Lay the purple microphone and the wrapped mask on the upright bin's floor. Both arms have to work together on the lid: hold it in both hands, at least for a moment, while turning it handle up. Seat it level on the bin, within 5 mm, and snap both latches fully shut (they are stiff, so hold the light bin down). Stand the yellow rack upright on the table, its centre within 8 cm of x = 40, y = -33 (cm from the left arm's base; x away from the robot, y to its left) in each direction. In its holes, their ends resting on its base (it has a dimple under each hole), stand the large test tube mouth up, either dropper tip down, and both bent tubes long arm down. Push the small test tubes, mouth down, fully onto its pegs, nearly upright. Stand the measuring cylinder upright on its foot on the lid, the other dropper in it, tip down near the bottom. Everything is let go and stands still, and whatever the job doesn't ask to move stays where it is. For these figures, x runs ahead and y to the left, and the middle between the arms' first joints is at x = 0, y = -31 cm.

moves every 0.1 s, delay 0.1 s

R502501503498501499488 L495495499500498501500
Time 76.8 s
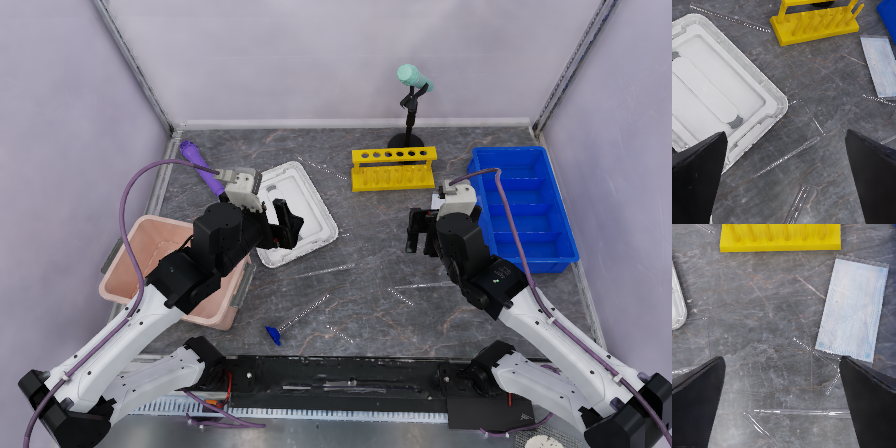C560 R543692359488545589599510508086 L468676358540536584591475468085

R503502506496502498488 L489489498500495501500
R506507511493503497467 L479479496500491503500
R507507515491504497475 L469465495501487503500
R507502516493504498482 L467459495502486502500
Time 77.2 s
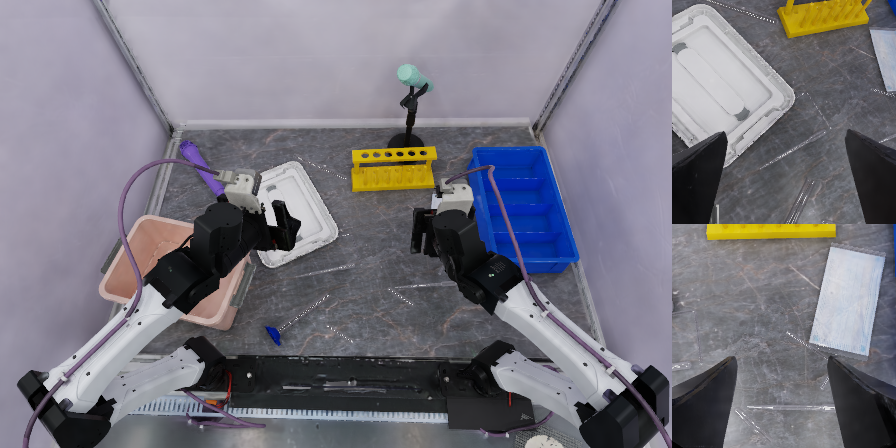C560 R545697361492551586600506505059 L465676357536540584593477471085

R506505516492504498482 L462460493501484502500
R505511516491504497484 L459467491500483504500
R506514517490505497488 L456470491499482504500
R506520517488505497500 L453470491499481505500
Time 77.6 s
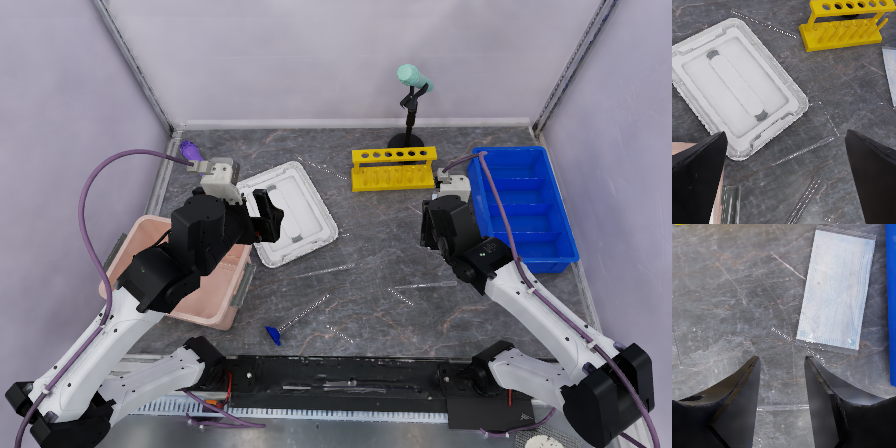C560 R548702365499560580600502500034 L457665355526539588596480480085

R507523517488506497500 L451470491498481505500
R506521517489506498500 L453473491498483504500
R505522516489507498500 L452473490498483504500
R504522515489508499500 L453477490496483505500
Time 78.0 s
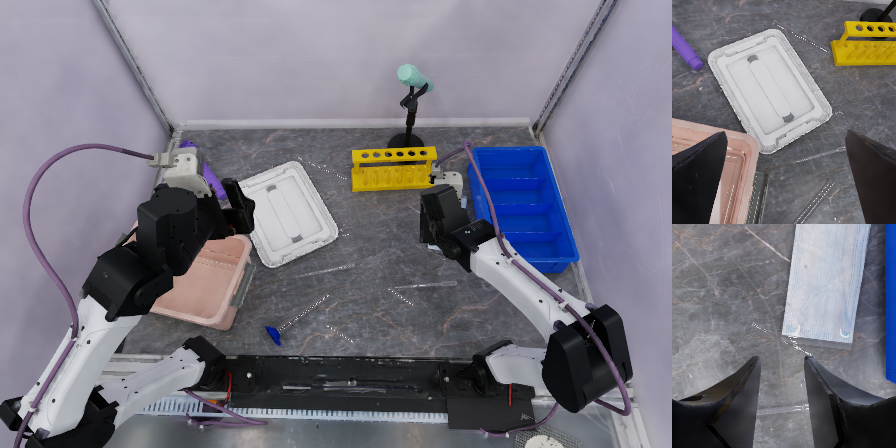C560 R551713369507572569600495495034 L445655352512539591598482495085

R504520515490508500500 L457478490496484505500
R504520513490508500500 L456477489496484505500
R504520512490508500500 L455479488496484505500
R502517511491508500500 L455479487496485505500
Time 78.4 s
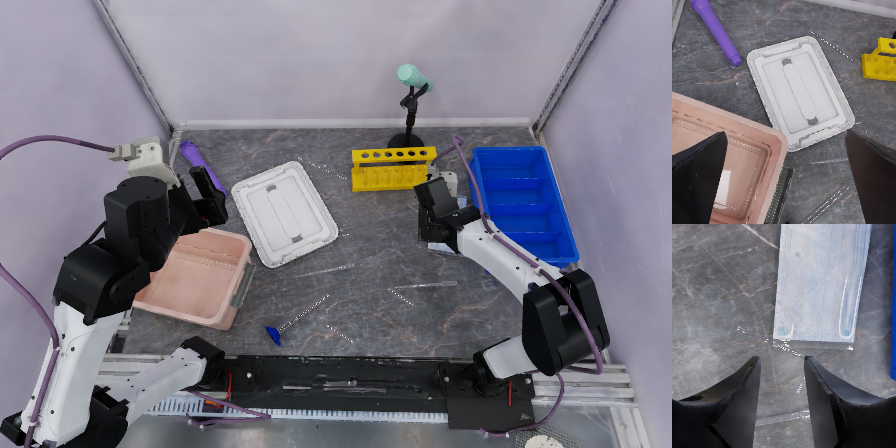C560 R553722372513580559599491490034 L433648350497541591598484511085

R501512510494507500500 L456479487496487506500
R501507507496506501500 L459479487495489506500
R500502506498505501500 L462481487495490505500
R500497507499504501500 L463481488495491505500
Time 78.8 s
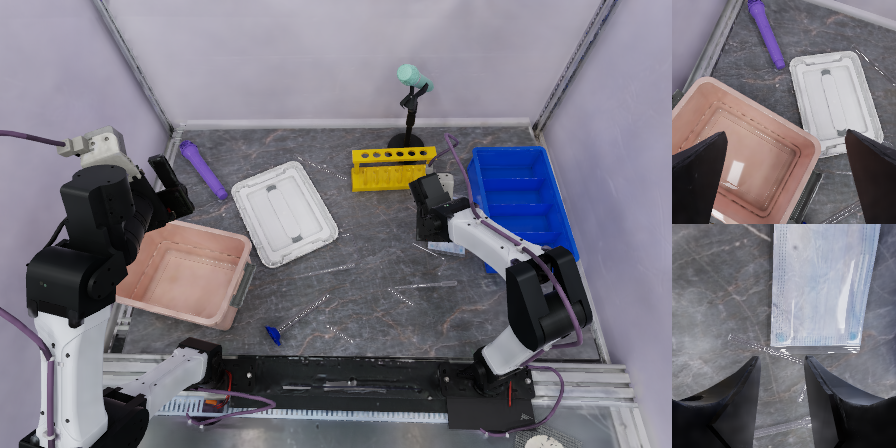C560 R553728373517584551598488486034 L418640348479543588595488529085

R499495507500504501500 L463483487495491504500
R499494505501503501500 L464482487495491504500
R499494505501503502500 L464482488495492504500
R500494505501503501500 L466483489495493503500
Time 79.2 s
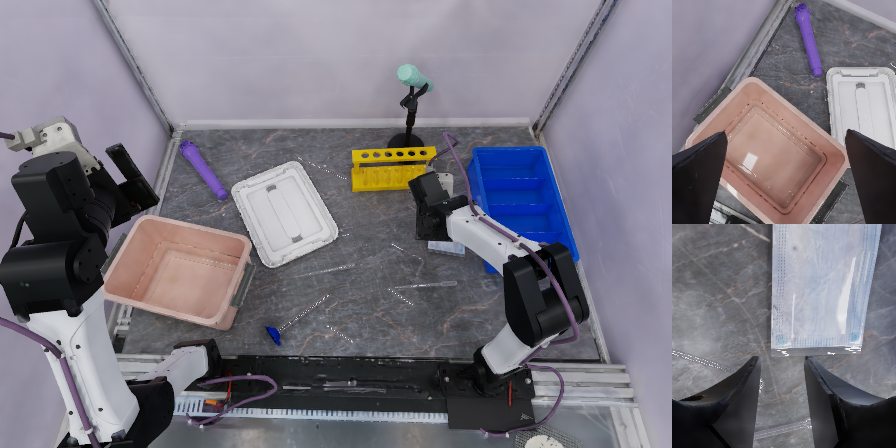C560 R553729373518585549598488485034 L405634344464545582589492544085

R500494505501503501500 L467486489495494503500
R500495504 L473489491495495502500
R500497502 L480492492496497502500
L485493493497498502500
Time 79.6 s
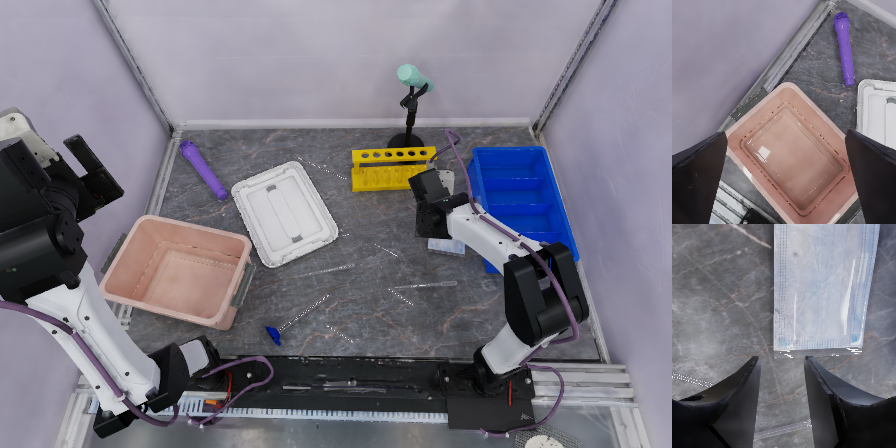C560 R553727374518585550598489484034 L393630342453547574583496555085

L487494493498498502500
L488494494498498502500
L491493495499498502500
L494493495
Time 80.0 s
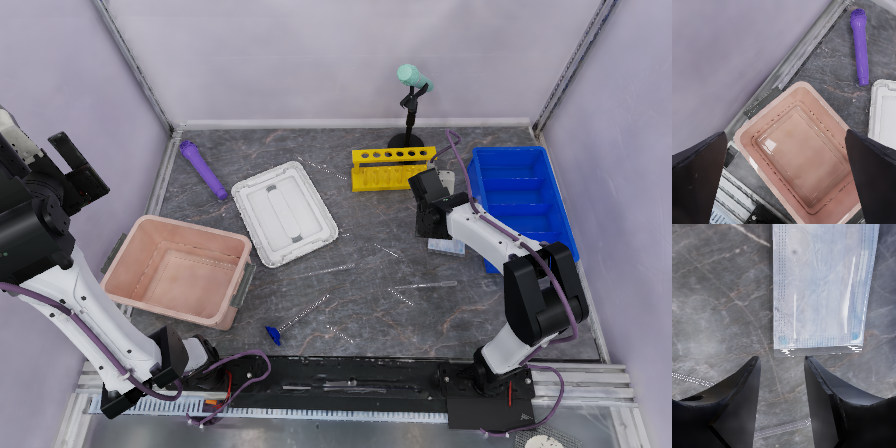C560 R553728374518585549598489483034 L387630341450551570581498559085

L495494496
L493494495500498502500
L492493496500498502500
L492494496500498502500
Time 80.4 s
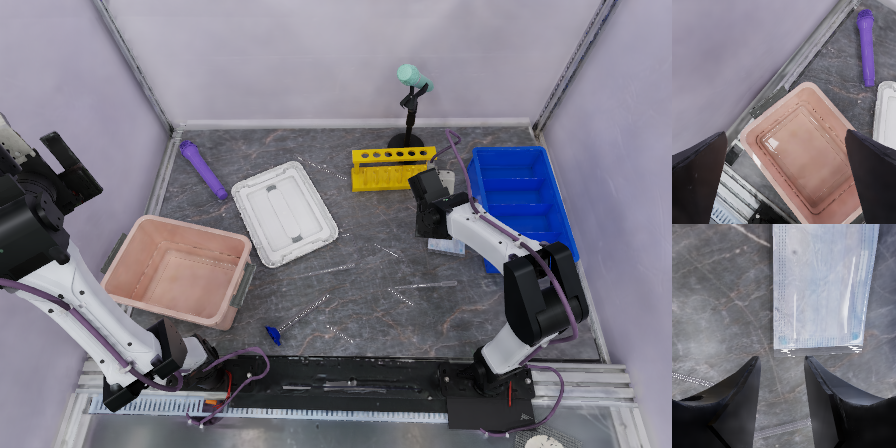C560 R553728374518585549598489483034 L385629340449551569580499560085

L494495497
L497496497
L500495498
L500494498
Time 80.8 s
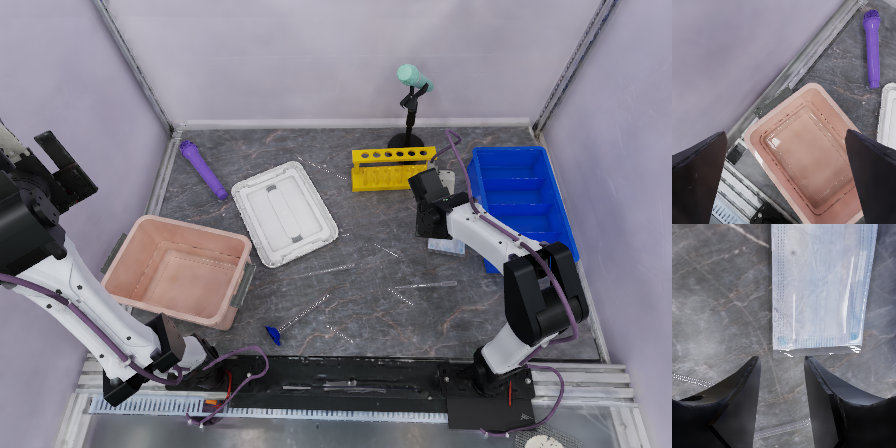C560 R553727374518585549598489483034 L384630340448552567579499562085

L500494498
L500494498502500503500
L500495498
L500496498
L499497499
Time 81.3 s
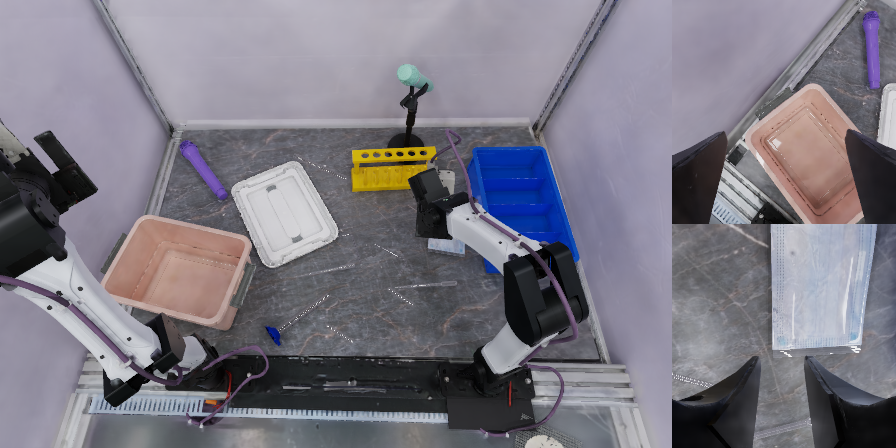C560 R553727374518585549598489483034 L384629340447551568579500561085

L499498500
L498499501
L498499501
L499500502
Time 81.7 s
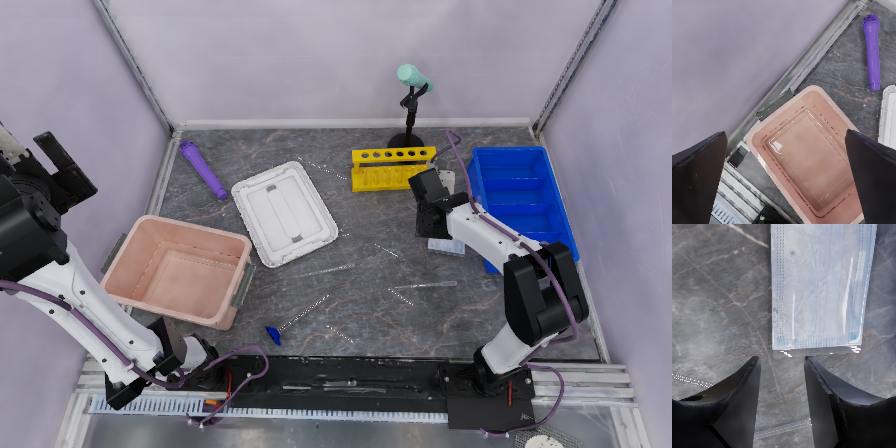C560 R553727374518585549598489483034 L384628339447550568579500561085

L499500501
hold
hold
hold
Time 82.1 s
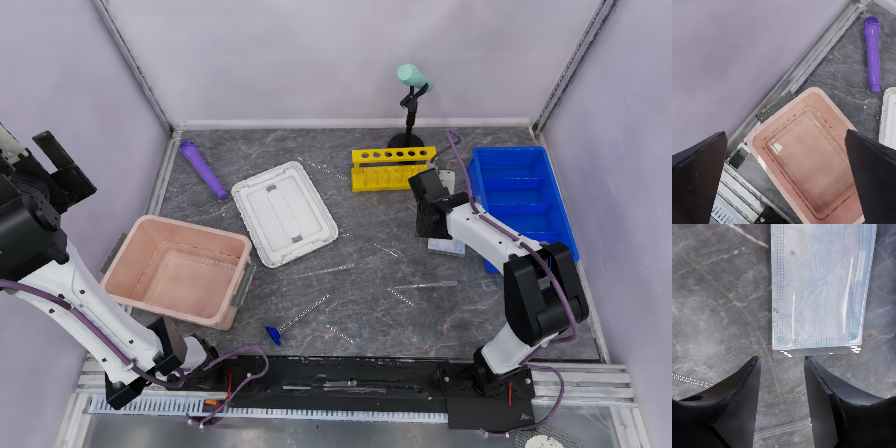C560 R553727374518585549598489483034 L384628340446549568579500562085

R500504502502499500500
R500507502504499500500
R501517504507499499500
R503525502509499498500
R504524500508499498500
R502519503508499499500
